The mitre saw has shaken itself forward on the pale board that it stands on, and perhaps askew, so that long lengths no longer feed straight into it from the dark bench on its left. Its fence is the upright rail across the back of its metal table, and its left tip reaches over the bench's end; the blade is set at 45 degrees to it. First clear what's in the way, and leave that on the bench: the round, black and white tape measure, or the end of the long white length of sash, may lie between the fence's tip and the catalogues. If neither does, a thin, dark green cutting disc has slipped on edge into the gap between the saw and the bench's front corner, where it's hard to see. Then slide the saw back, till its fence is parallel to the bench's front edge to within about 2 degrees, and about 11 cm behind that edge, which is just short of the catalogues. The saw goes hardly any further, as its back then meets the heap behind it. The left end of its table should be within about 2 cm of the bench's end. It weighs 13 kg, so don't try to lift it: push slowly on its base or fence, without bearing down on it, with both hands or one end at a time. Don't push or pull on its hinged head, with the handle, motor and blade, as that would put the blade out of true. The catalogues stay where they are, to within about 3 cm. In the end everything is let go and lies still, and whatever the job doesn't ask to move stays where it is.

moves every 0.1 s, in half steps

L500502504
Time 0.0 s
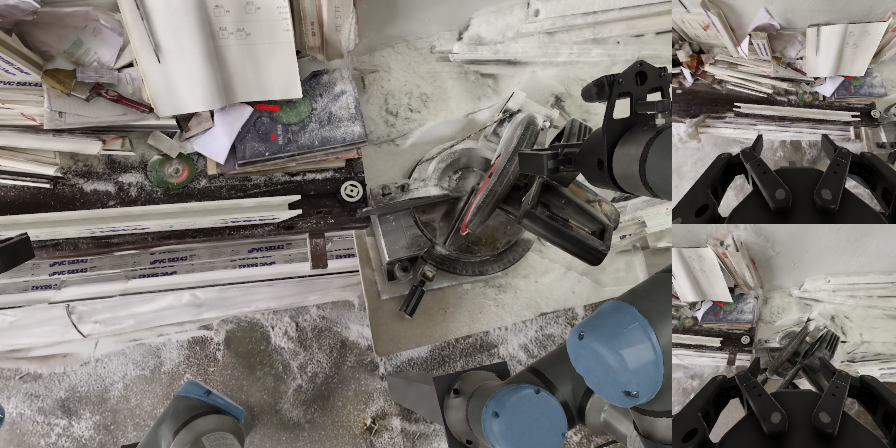C574 R586653317493588546598498519088 L403652279490588546598500520087

L503506518498500498500
L507516541496502494500
L515526565493504489500
L526536586491504489500
L542550607489504489500
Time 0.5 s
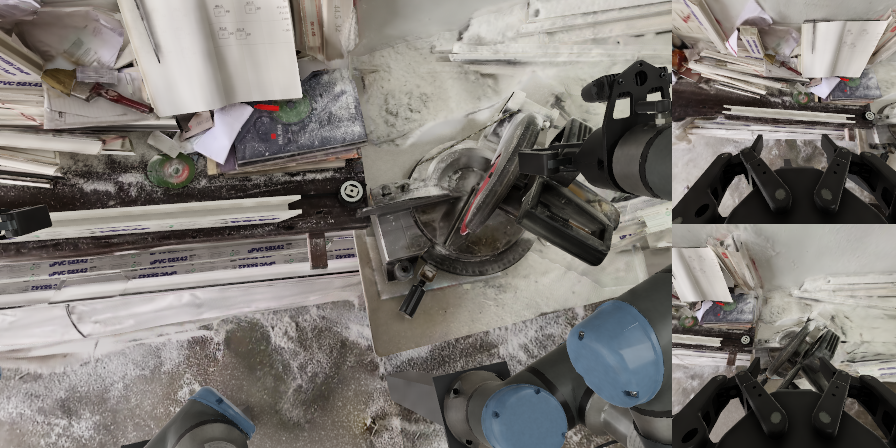C574 R586653317493588546598498519088 L406658291496591542598495518087

L561564627487504489500
L586582641485504489500
L618598649483504491500
L650616649482504495500
L682632643482504497500
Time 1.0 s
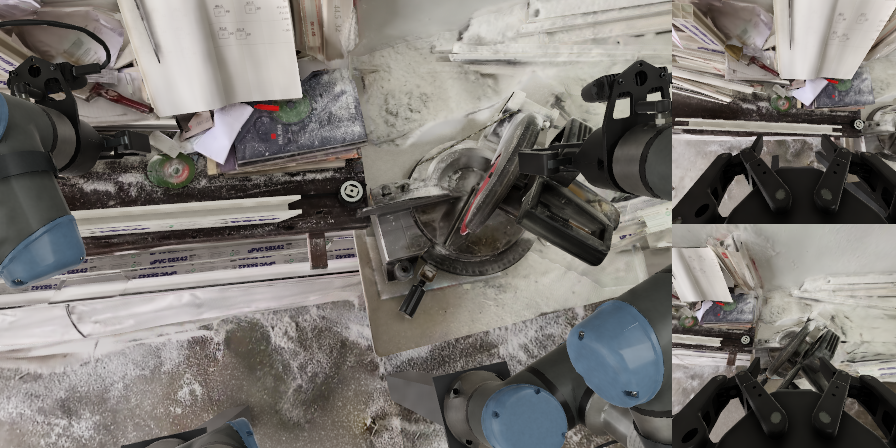C574 R586653317493588546598498519088 L431679323504595530598491516087

L709646627484504499500
L731656603484504501500
L743662574486504505500
L747662544489504507500
L742660515493504508500
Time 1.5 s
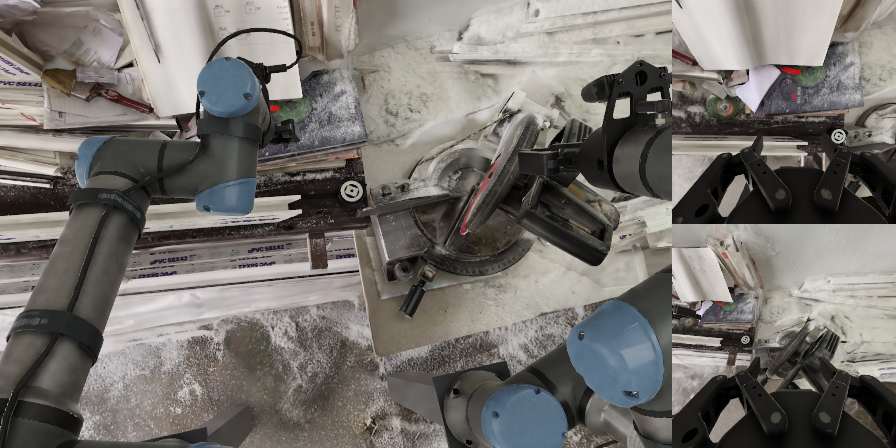C574 R586653317493588546598498519088 L484715342502598520599495514087

L723650492496502506500
L696634476496502506500
L661612469498502506500
L618584470498502506500
L572552479
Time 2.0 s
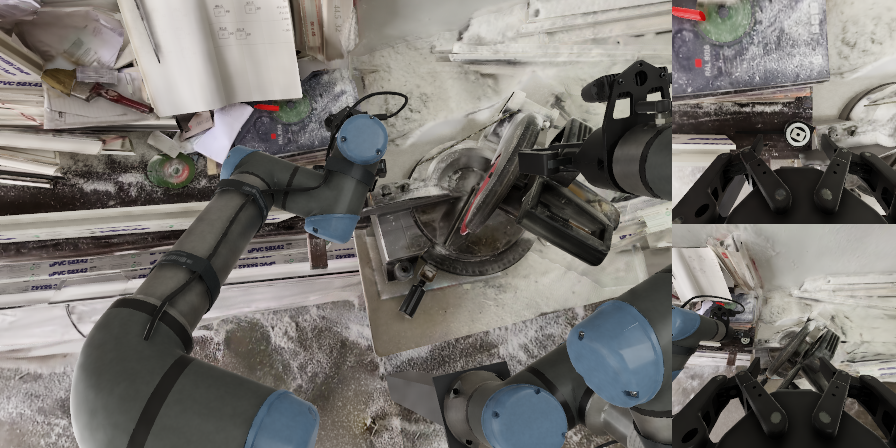C574 R586653317493588546598498519088 L521741337498599517599500513087

L531522490
L508506499
hold
hold
hold
R510500497504504506460 L504508500498488498500
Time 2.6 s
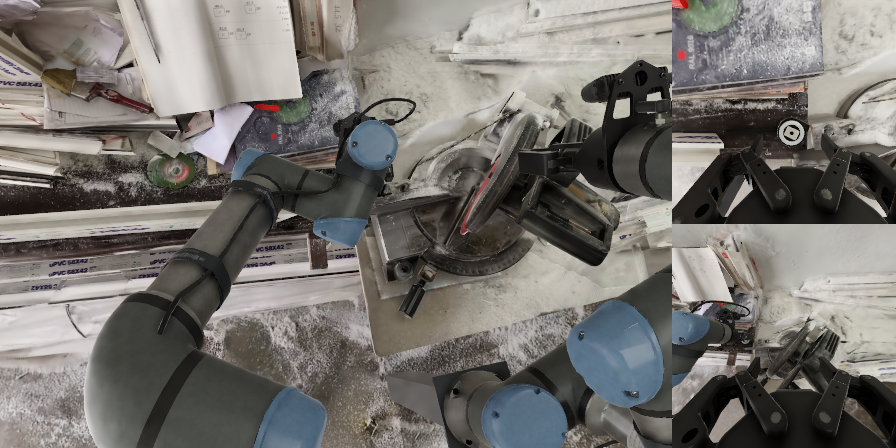C574 R586653317493588546598498519087 L524743336498599517599500513087

R521500491507508513460 L504514498494474498500
R529500488509510517460 L506520496492462497500
R527498488509510517460 L504520496490462497500
R527498490509510517460 L504522498492462495500
R527498490511512517460 L504522498490462495500
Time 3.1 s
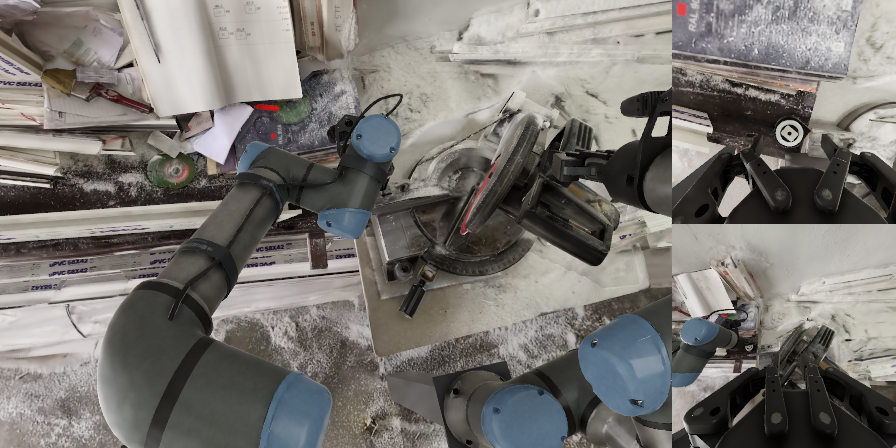C574 R592652315486584553599509512025 L525747336497599510592499540087

R529500490511512517467 L502522498492462497500
R527500490509512517484 L502520498490462497500
R519500493505506510493 L502514500494476498500
R517498493505506510500 L502512500496486498500
R517498493505506510500 L500514500500494500500
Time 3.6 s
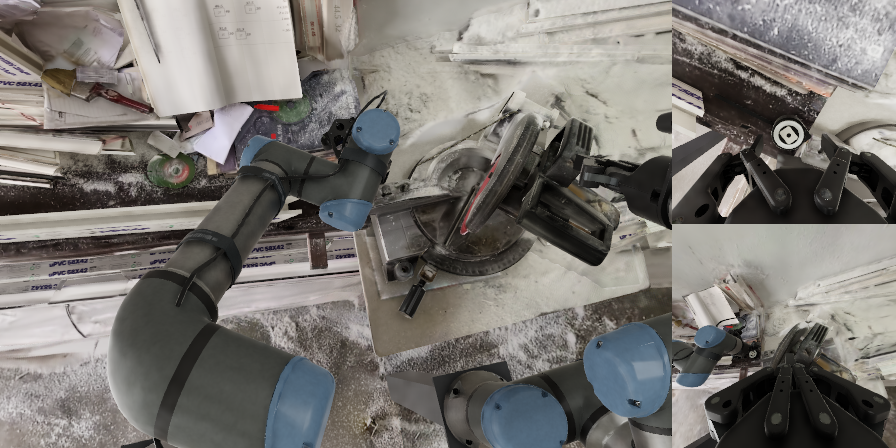C574 R597652313481579559598519506000 L526750335497600505582500558087

R519500491507508513500 L500514500500492500500
R517500493505506510500 L500514500500494500500
R517500493505506508500 L500512498
R516498495505506508500 L500514500500496500500
R512500495505504508500 L500512498
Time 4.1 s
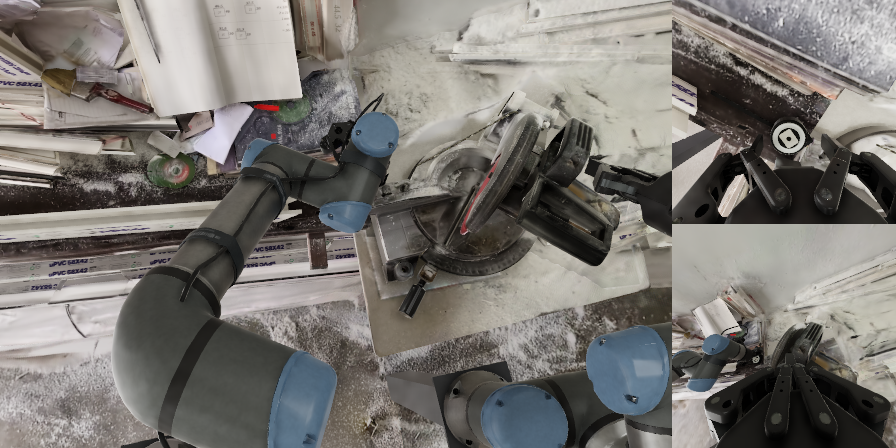C574 R601652312478574563596527502000 L525753336497600505579500561087

R510500497503504508500 L500510498
R510500497504504506500 L500508498498498500500
R510500497504504504500 L500510498
R510500497504504504500 L500510500
R508500497502504506500 L500508500500498500500
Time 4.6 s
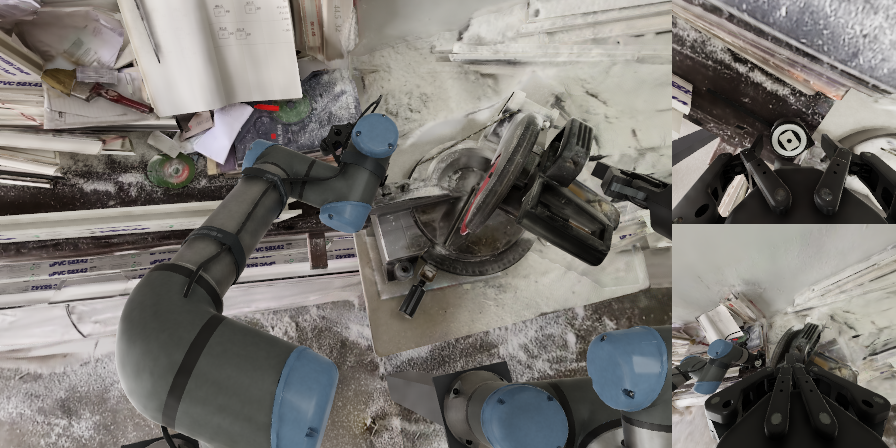C574 R603652311477571566595531500000 L526755335497600504578500562087

R508500497502502506500 L500506500
R504500498 L500504500
L498504498500500500460
L498502498500500500460
L498500500500500500460
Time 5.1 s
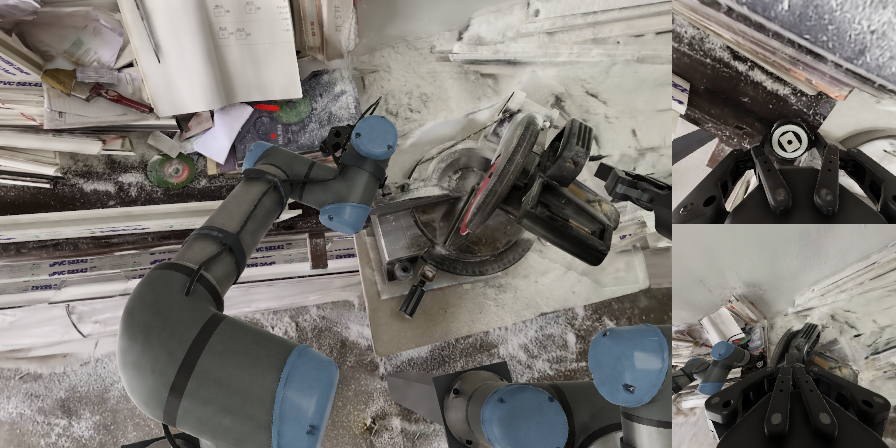C574 R604652311476570567594533500000 L525756335497600504578500563069

L500498502500500500460
L500498502500500500460
L500500500500498500460
L500500500500498500460
hold
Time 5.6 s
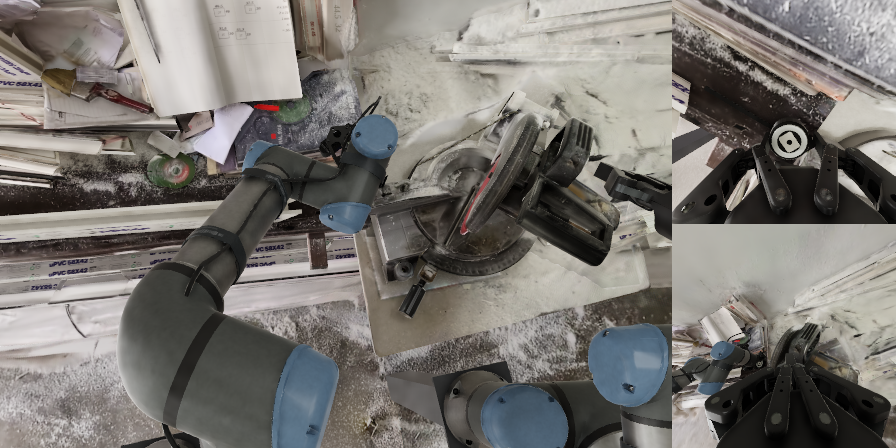C574 R604652311476570567594533500000 L526756335496600504577500563067

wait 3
L500498500
L500496500
L500494500
L500492500
L500490502
L500490502
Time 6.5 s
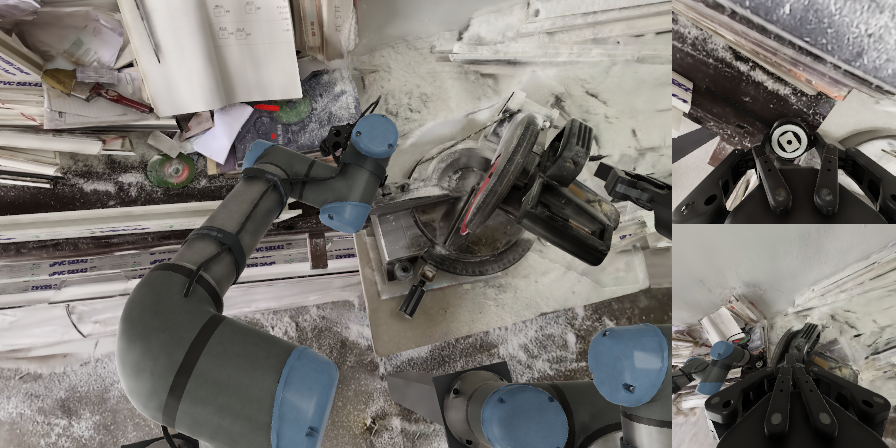C574 R604652311476570567594533500000 L525755335496600503577501563067

L500490502
L500490500
L500492500
L500492502
L500492502
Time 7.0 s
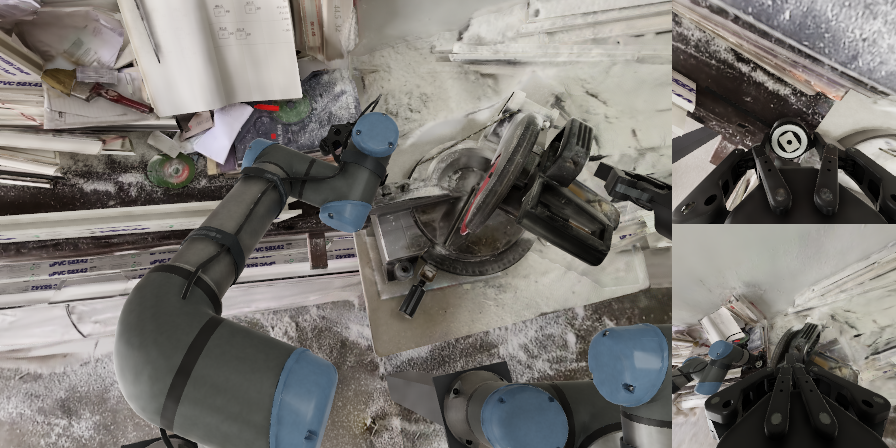C574 R604652311476570567594533500000 L525754335496600503577501563067

L500490502
L500494500
L500496500
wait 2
R510500495504506506500 L490498501500506500490
R521498491507508513500 L478498504500512500490
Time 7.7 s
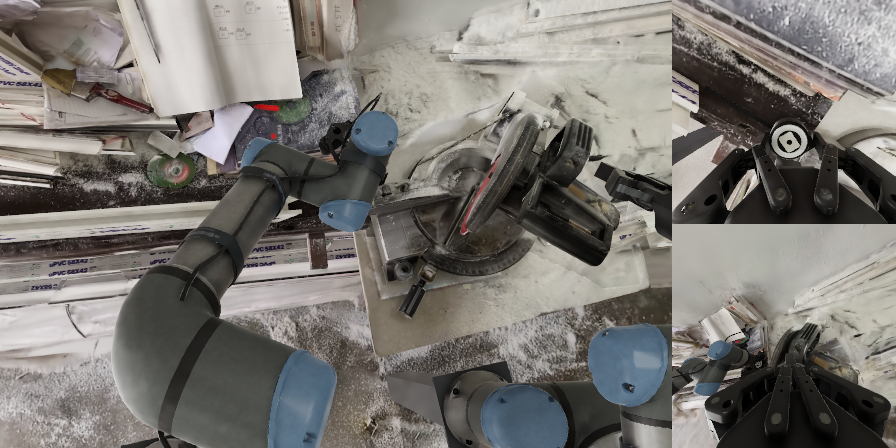C574 R605652310475569568594535498000 L524753335496600504579501562067

R529498488511512517500 L470498506500516500490
R529498488511510517500 L470500506500516500490
R529500488509512517500 L470500504500516500490
R531498488509510517500 L470500506500516498490
R529500490509510517500 L470500506500516498490
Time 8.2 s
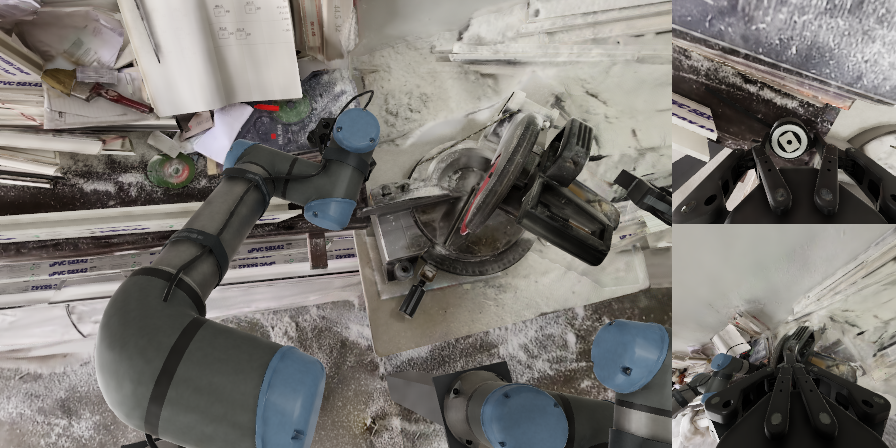C574 R611651308473560575588547494000 L517753337497600504586500551067

R529500488511510517500 L470500506500516500490
R527500488509512517500 L474502502500514500490
R529498488509512517500 L480504503500510500490
R529498490509510517500 L490508501
R529500488511510519500 L496510502
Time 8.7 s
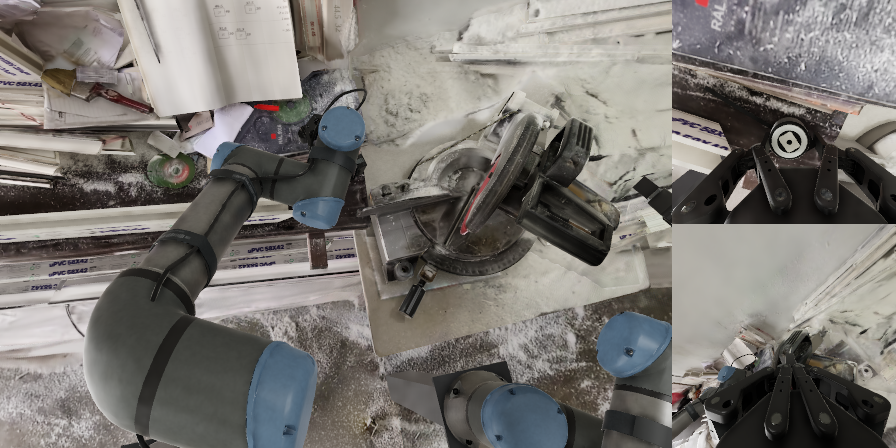C574 R618651305472550582580559491000 L513753338498600505590500544067

R529500488509510519500 L498514500
R529500488509512517500 L498518498
R519498493505508510500 L500514498500500500514
R508500497504504504500 L500508498500500500514
L500504498500500500514
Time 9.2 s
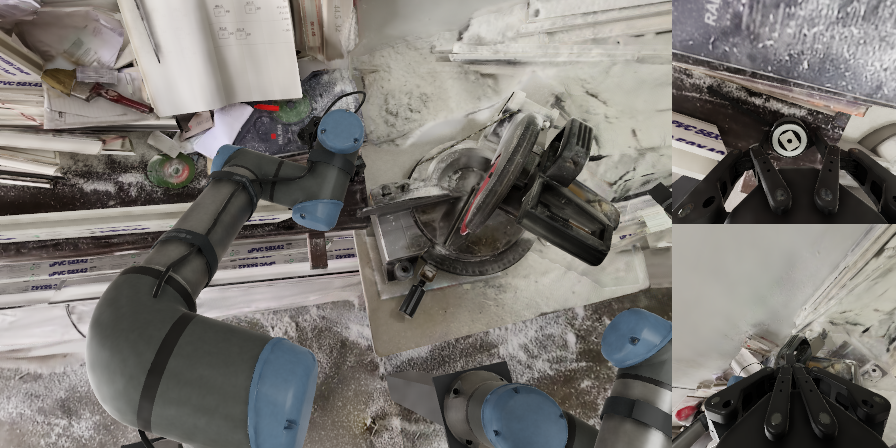C574 R622651304473544586574567489000 L512755338498600505590500544077

L500504498500500500510
L500504498
hold
hold
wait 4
R510500497504504506500 L500488500
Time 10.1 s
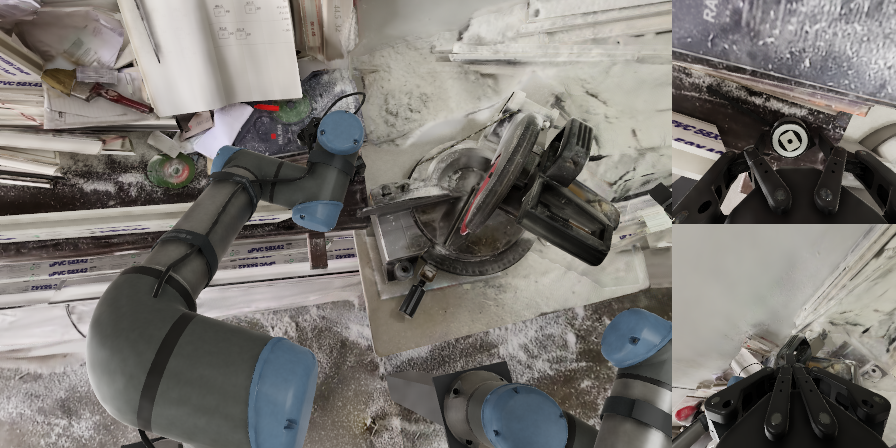C574 R622651304473543586574567490000 L512756337498600505590500544081

R521500491505508512500 L500476500
R519500493505506512500 L500476500
R517498493505506510500 L502474502
R519498493507506511500 L502474500
R519498491505508510500 L502474502
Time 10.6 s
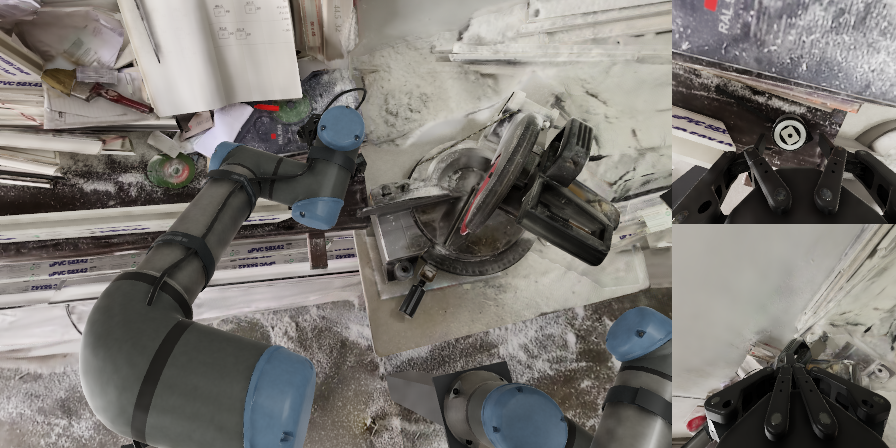C574 R626651302474537589567574489000 L512751337498600504590500544081

R519500493505506510500 L502476498500502500500
R517498493505506510500 L502478498502504502500
R521500493507508513500 L502476496502506502500
R517498493505508510500 L502480494502506502460
R516500495505506510500 L501482492502506500460
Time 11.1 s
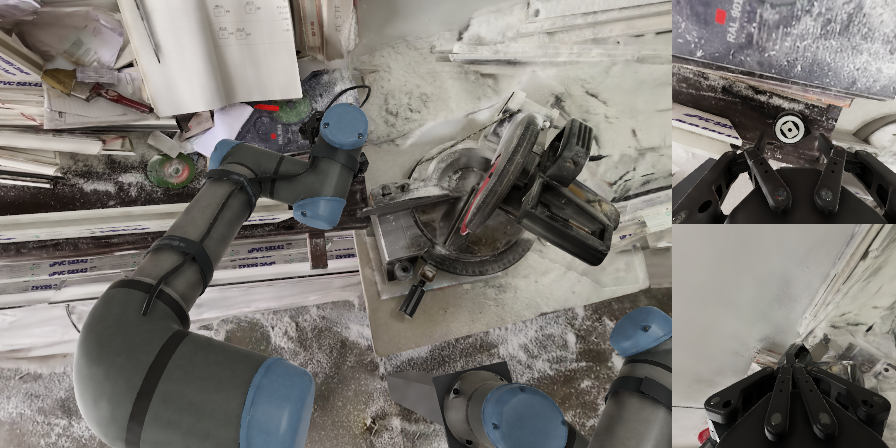C574 R630650300476531592560579489000 L513748336497600505591501541072

R514498495505504508500 L503484490502504500460
R514500495505504508500 L503484492502504500460
R508500497502504504500 L502490494502502502460
R504500498 L500490494502502502460
L502492494502502500474
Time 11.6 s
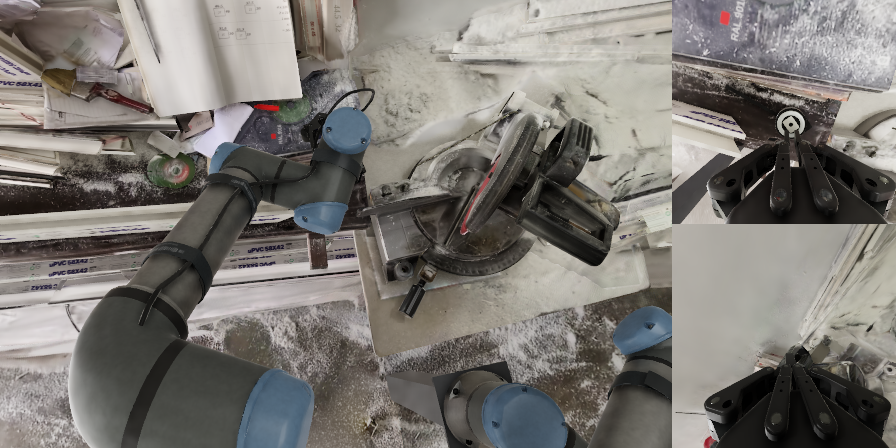C574 R632651299477528593556582489000 L513746334496600506592501539006

L503490492500502500490
L503492492
L503492492502502500500
L502490496
L502492496
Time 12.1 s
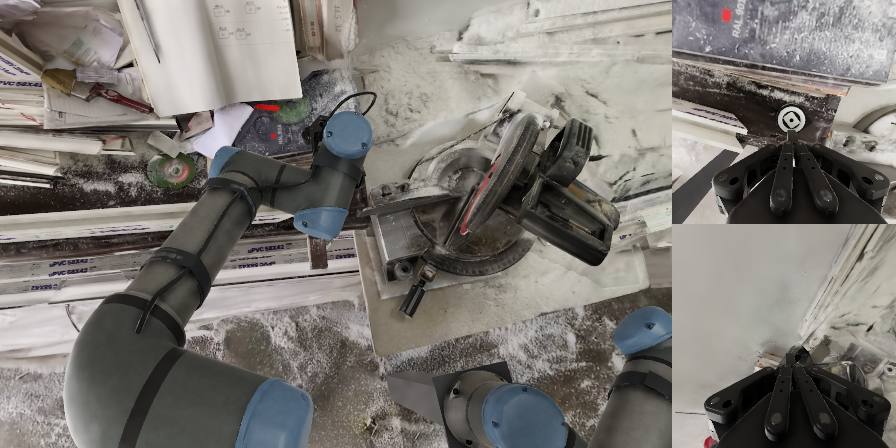C574 R632650299477528593556582489000 L513745333496600507592501538001

L502492496500502500500
L502494494
L500494494
L500494494
L502494496502502500500
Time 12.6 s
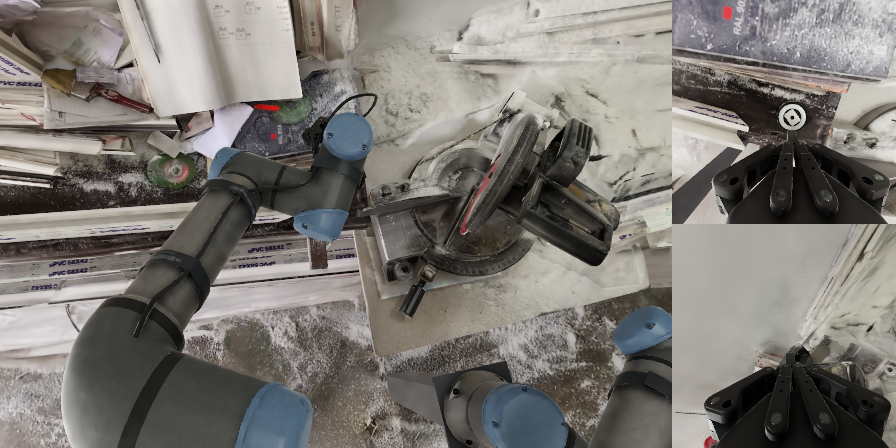C574 R632650300477528593556582489000 L513744331496600506593501538001

L502494496
L502494496
L500494494
L502494496500502502500
L502494496
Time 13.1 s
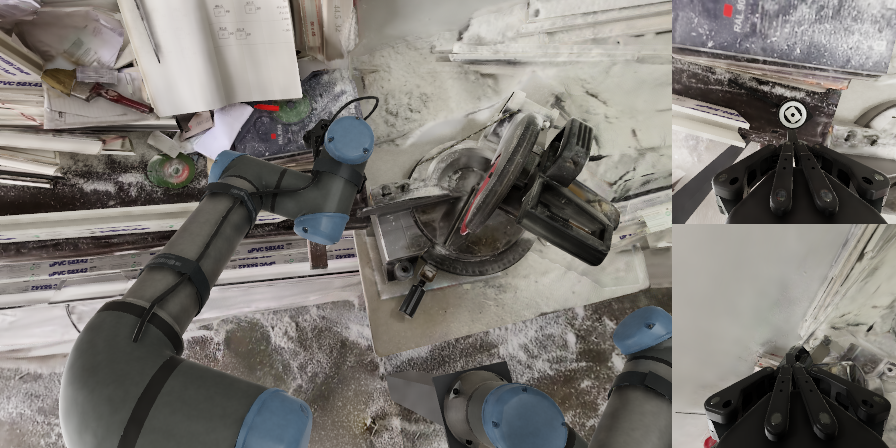C574 R632650300477528593556582489000 L513744330495600507593502537001

L502494498
hold
hold
L502496500
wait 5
L527516460502506504500
L570548385505518512500
L585560350507522517500
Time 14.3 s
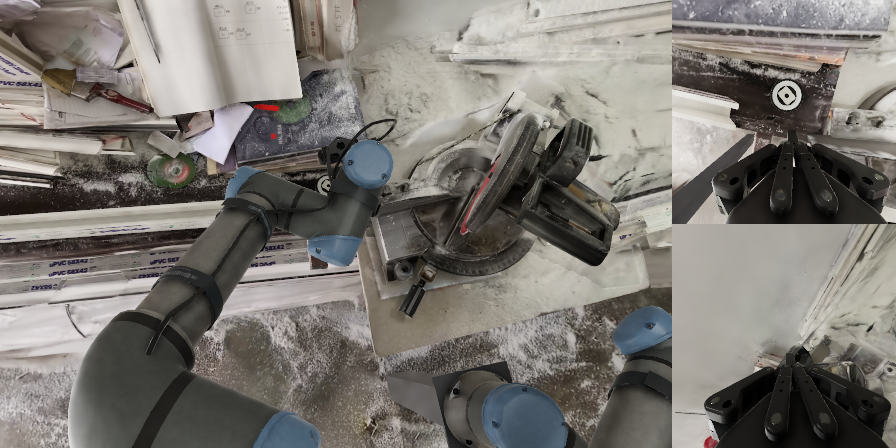C574 R632650300477528593556582489000 L521748318491599509595506530001

L553540400505514512500
L514510471
hold
hold
hold
R514536497496502502500
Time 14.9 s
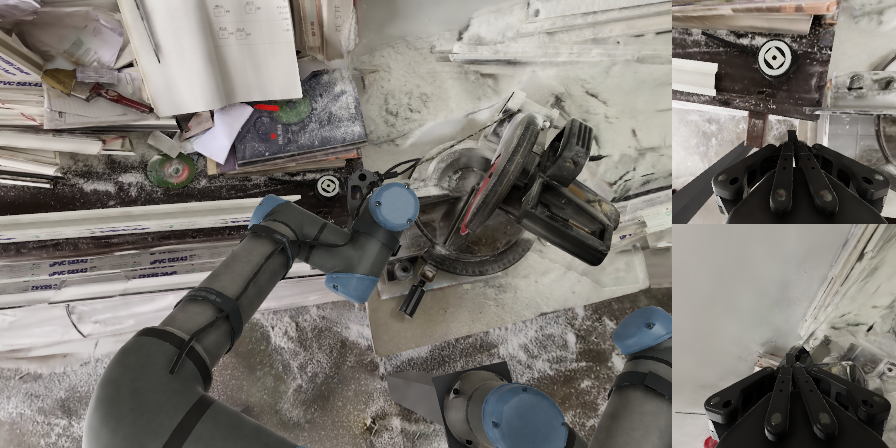C574 R633651299477528593556582489000 L525751310488599511596509527001

R545628481487512507500
R570734449475520514500
R560790412468526520500
R529690432477516512500
R501654430483514513500
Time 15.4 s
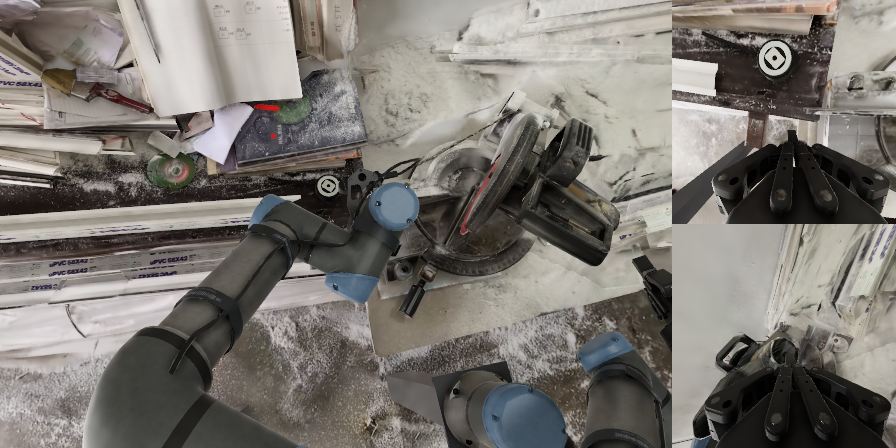C574 R643695287486542590545583468000 L525751310488599511596509527001

R492600447487510507500
R493588453489510509500
R497520488
hold
hold
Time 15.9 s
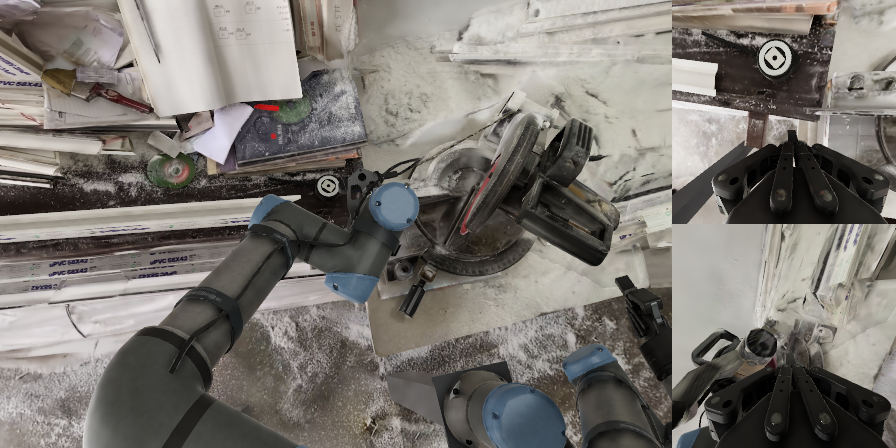C574 R642706281489546588541583462000 L525751310488599511596509527001

hold
R502502502
R507506509
R519516519500498502500
R528524530500498504500
R535536539498498506500
R537548547498498506500
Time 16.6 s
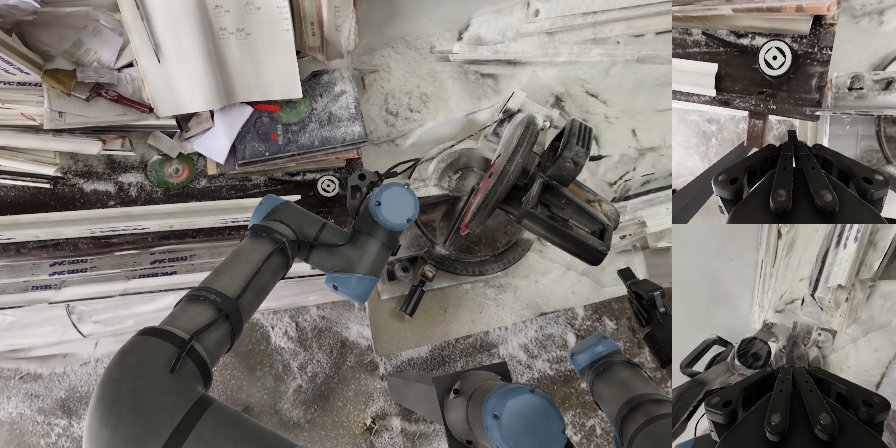C574 R647711287487546588539584462000 L525751310488599511596509527001

R540562553496498506500
R538576557495498508500
R534588557495498508500
R528602556497498508500
R520610552497498508500
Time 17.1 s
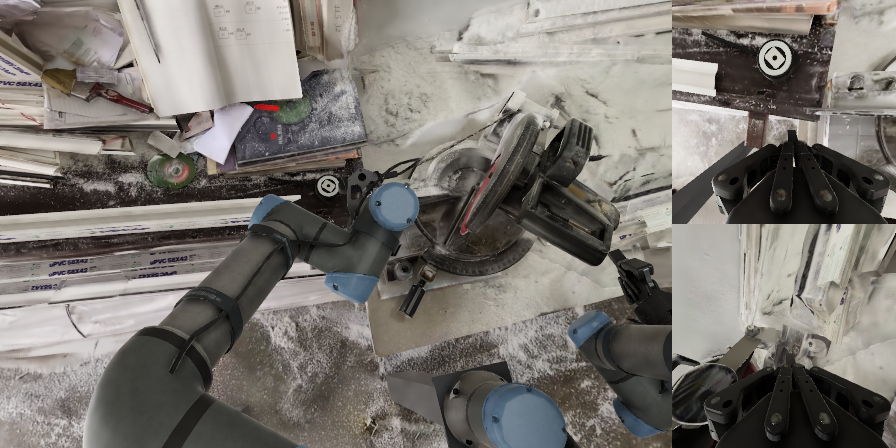C574 R655730299483548586535585460000 L525751310488599511596509527001

R511616547495498508500
R501618538495498508500
R494616532495498508500
R488610523496500506500
R483598515496500506500
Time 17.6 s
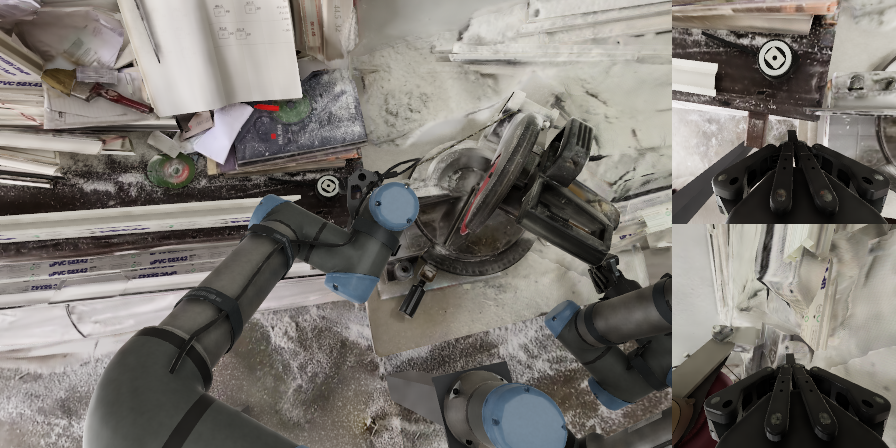C574 R654756307479549584531585458000 L525751310488599511596509527001

R481582509
R486562505
R490538503500498502500
R496518500
R498504500
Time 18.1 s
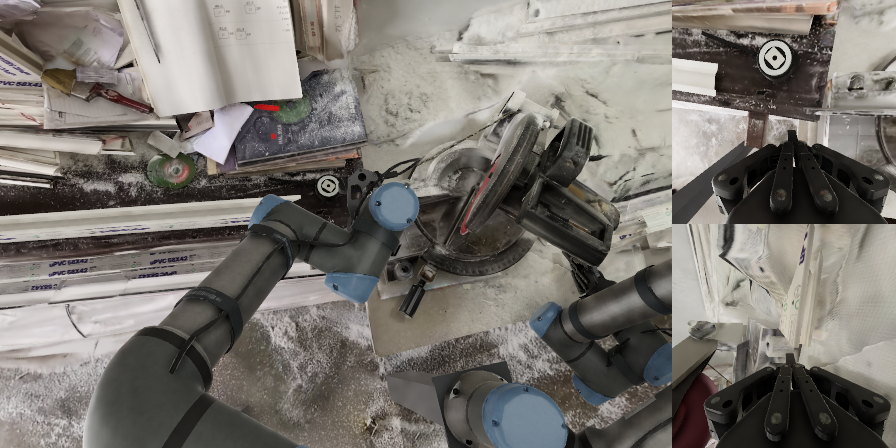C574 R652766308477550584530585457000 L525751310488599511596509527001

hold
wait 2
R502504506 L507502509
R501508512 L517504517
R501510514 L523506522
R501510514 L525506520
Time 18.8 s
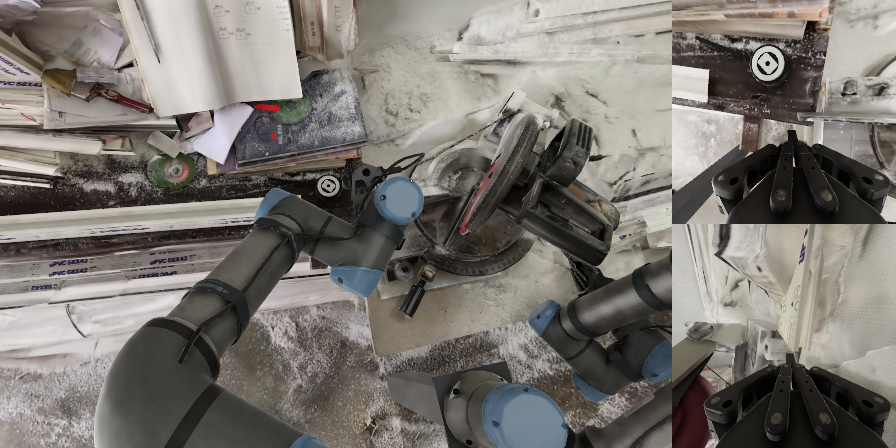C574 R652767310477550584530585457000 L528752313488599511596509527001

R501508514 L521506518
R501508514 L521504518
R499506512 L519504515
R501508510 L519504517
R499506510 L517504513
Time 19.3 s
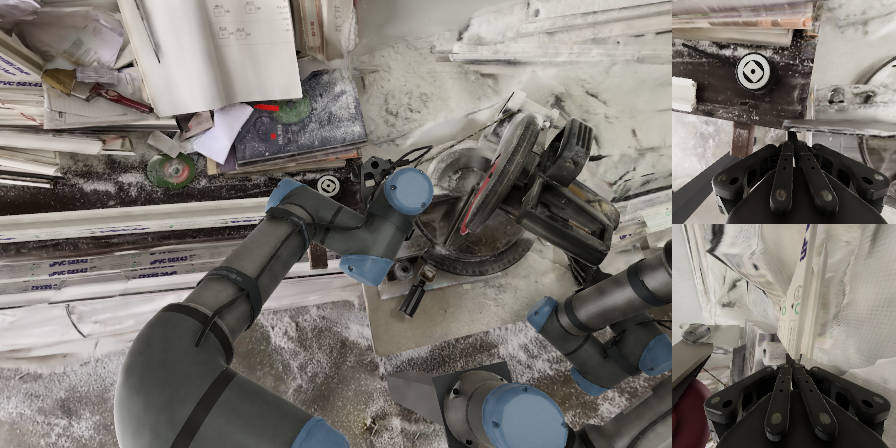C574 R652769313477550584530585457000 L532753318488599511596509527001

R501506508 L515504513
R499504508 L511502509
R502504506 L510502507
R500504504 L508500503
L506502502
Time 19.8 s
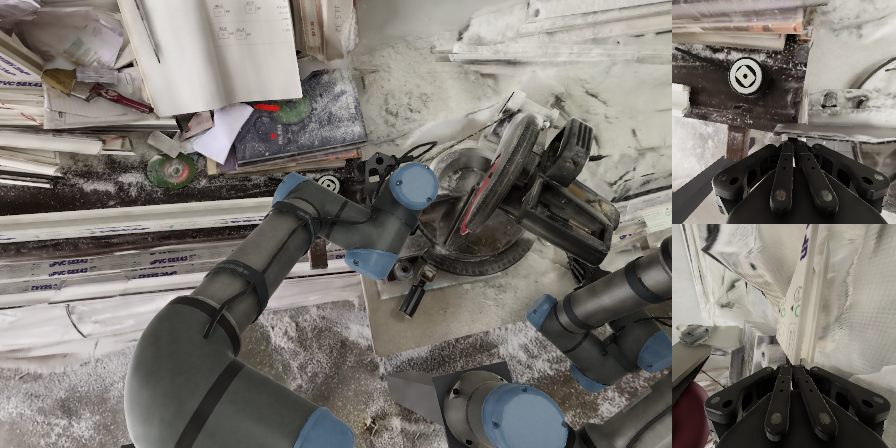C574 R652770314477550584530585457000 L534753320488599511596509527001

R498500502 L504498502
R498496504 L502498502
R498496506 L500494504
R500494506 L500494504
R498492506 L498494506
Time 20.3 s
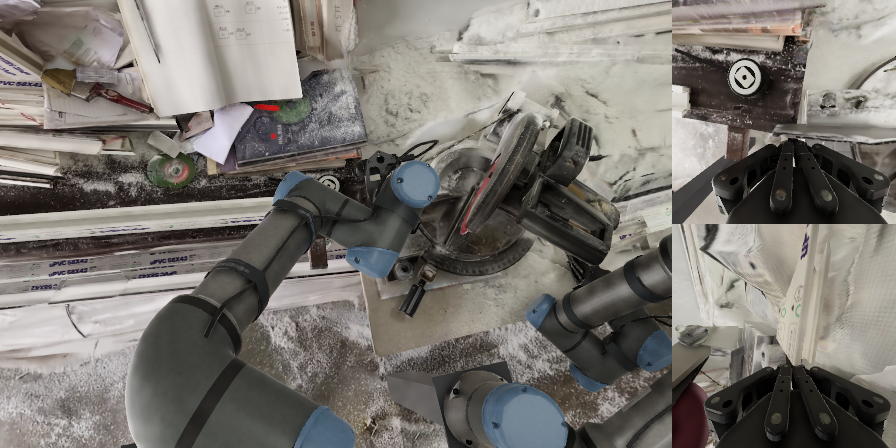C574 R652770314478550584529585457000 L534753320488599511596509527001

R498492506 L497492508
R498492506 L497492508
R498494506 L497492510
R498494504 L497492510
R496494504500500500500 L499492512
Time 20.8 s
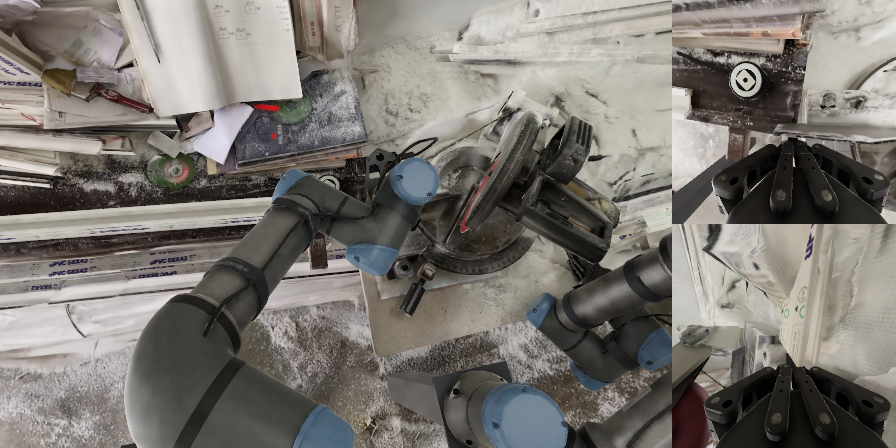C574 R652769315478550584529585457000 L534752321488599510596509527001

R496494504 L499494512502502500500
R496494506 L499496514
R496494506502502500500 L497496514
R496494506 L497496516500502500500
R496496506 L495496518
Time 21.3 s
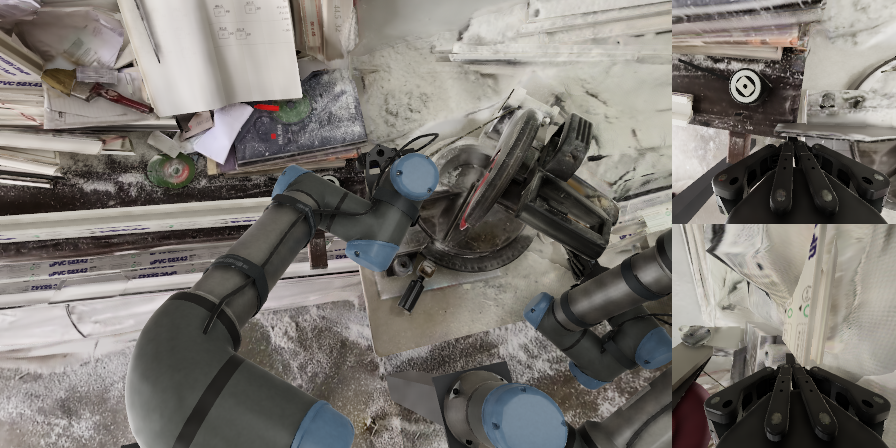C574 R652768316479550584528585456000 L533752323488599511596509525001

R494498506 L497496520500504500500
R493498508 L494496522
R493498508500502500500 L496496522
R494498506 L495496520502502498500
R494498506 L497496520
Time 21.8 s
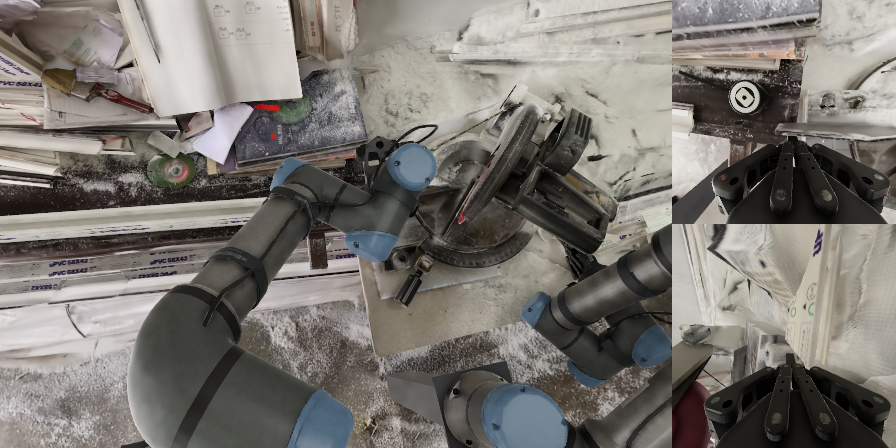C574 R651768317480550584528585456000 L533751327488599511597509523001

R494498506 L495496520502504500500
R494498506 L496494522
R492498505500502500500 L495494520500504500500
R492498505 L496496522
R492498505 L497496520
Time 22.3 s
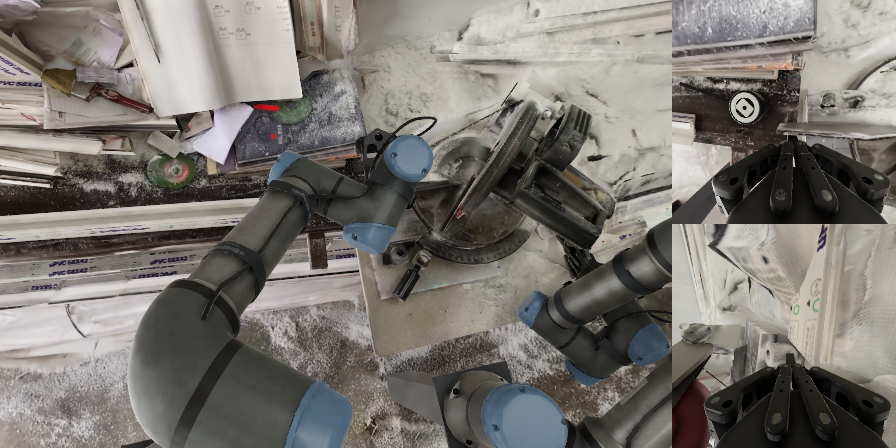C574 R650768318482550584528585455000 L532751331489599511597509521001

R494498506 L497496520502502500500
R496498506 L495496514
R500500500 L500500500500500500500
R500500500 L500500500
R502500496
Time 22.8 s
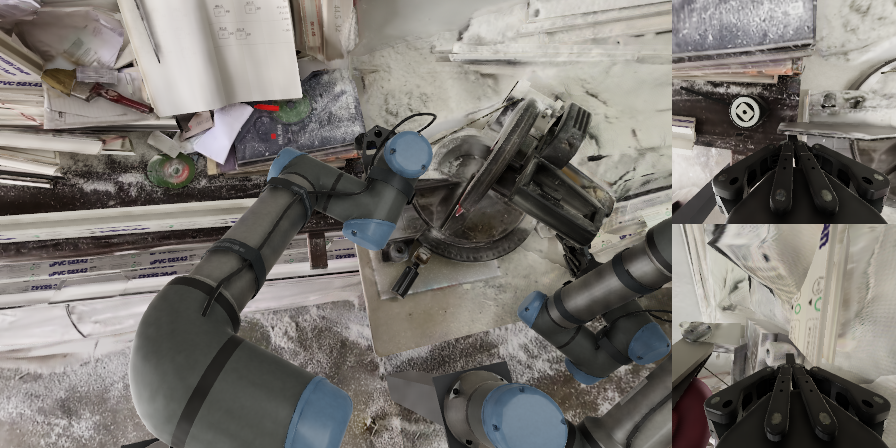C574 R650768318481550584528585456000 L532751332489599511597509521001

hold
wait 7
R500502498488504497500 L500500500502502500500
R500504498476506496500
R500502498466506494500
R502500498466506494500
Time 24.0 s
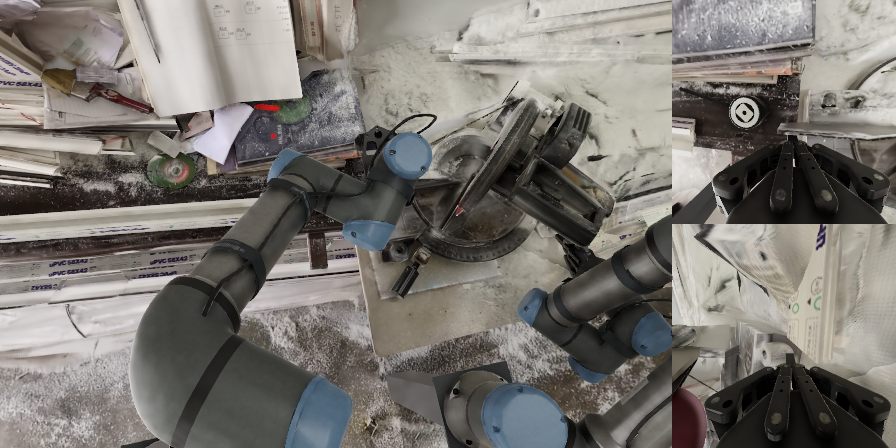C574 R650768317485562577528577443000 L532751332489599512598509520001

R502500498469506492500
R502500498472506494500
R500500502484502497500
R500498506 L500498502
R497498508 L498498502
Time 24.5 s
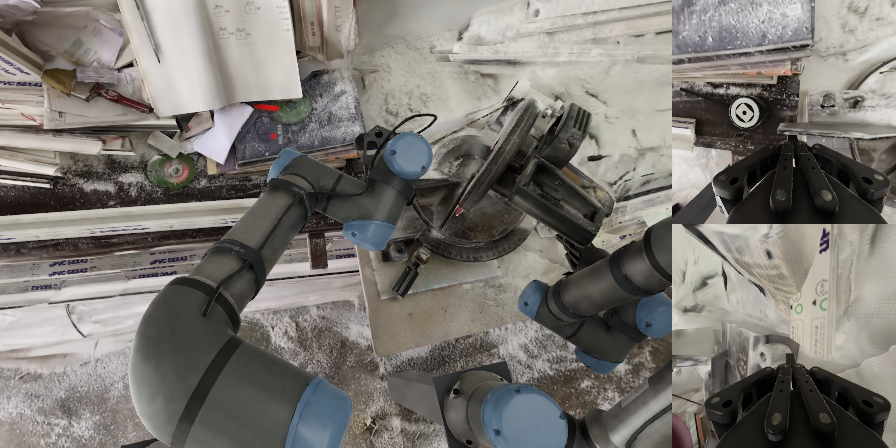C574 R650769317489574567529567431000 L532751332489599512598508520001

R498498506 L496496504
R500496506 L496496504
R500494506 L494496506
R500494506 L495496508
R498496504 L495496510
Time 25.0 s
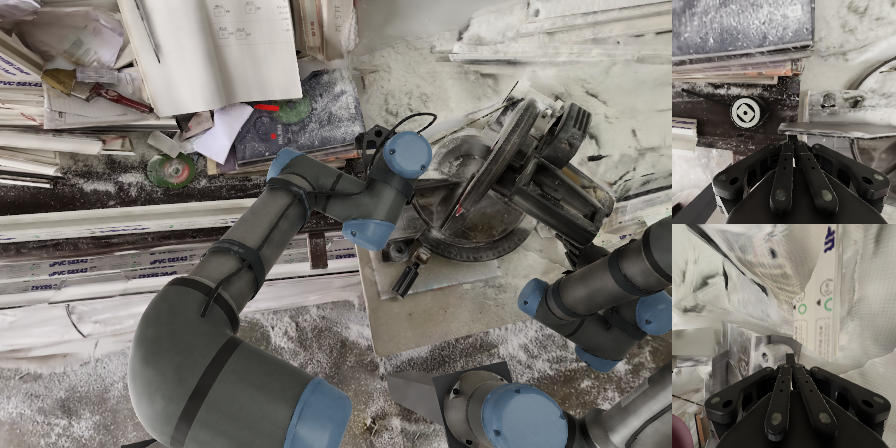C574 R650768318489574567529567431000 L532750332489599512598509519001

R498496504 L495496512
R498496504 L495496512
R496494504 L493498512500502500500
R496494504 L493498514
R494494506 L493500516
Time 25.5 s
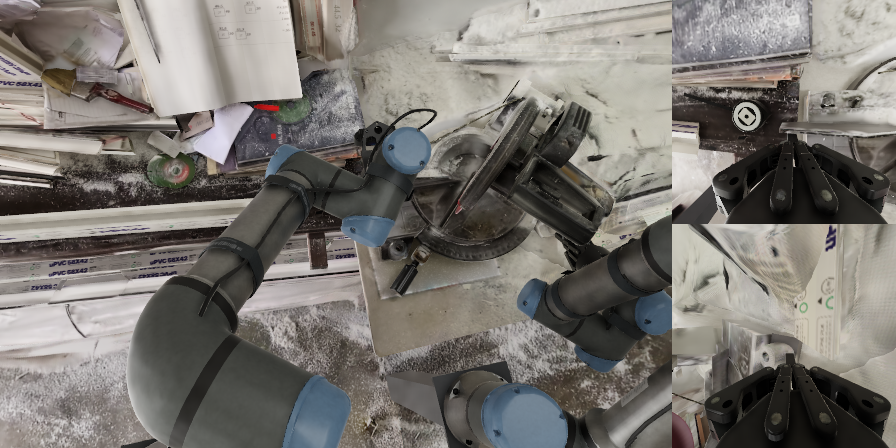C574 R650768318489574567529566431000 L531749334489599512598508518001

R496494506 L493500518
R496494506 L493502514500500500500
R496494506 L493502514500502500500
R496496506 L495502512
R495496508 L495502514
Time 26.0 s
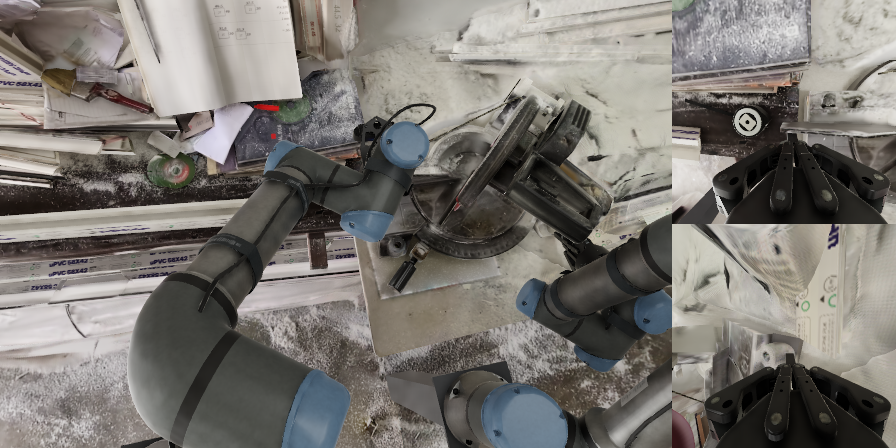C574 R649768318489574567528566431000 L531749336490599512598508517001

R496496506 L495502510
R496496506 L493502510
R496496506 L493502510500502502500
R494496506 L493502512
R496496506 L493502512
